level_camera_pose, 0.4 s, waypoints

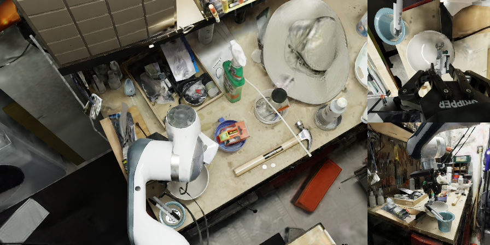R 17 1193 238, 6 99 -14, -28 15 95, 41. Camera 1273, 0 95 30, 100 0 0
R504798309506599486472515595041

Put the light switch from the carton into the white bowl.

R505806305505599483474517595002
